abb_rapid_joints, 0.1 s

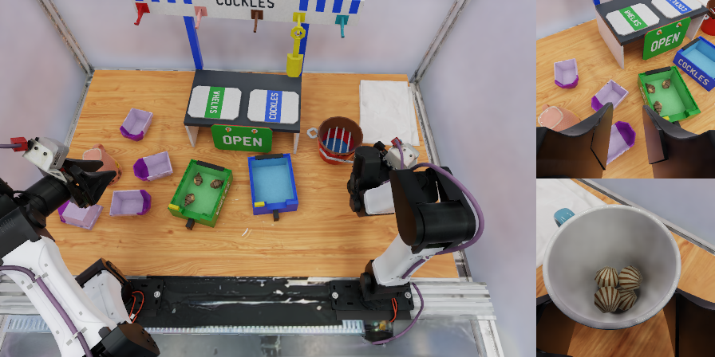R joints 5 97 23 45 56 23, 332 -410 43, 55 -78 -28, -81 -58 2, 84. L joints 44 37 45 -46 71 37, 214 294 259, 84 -51 -21, -52 -85 -1, 35. Camera -112 -39 855, 46 -1 -89, 0 -100 2
T_ROB_R: MoveAbsJ [4.9,97.4,23.5,44.9,56.3,23.5], vmax, fine, tool0;
T_ROB_R: g_MoveTo 83.9;
T_ROB_L: MoveAbsJ [43.9,37.3,45.5,-46.5,71.0,37.4], vmax, fine, tool0;
T_ROB_L: g_MoveTo 35.3;

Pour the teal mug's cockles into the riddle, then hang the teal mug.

T_ROB_R: MoveAbsJ [4.7,97.1,24.3,46.7,55.3,22.4], vmax, fine, tool0;
T_ROB_R: g_MoveTo 64.4;
T_ROB_L: MoveAbsJ [43.9,37.3,45.5,-46.4,71.0,37.4], vmax, fine, tool0;
T_ROB_L: g_MoveTo 36.0;
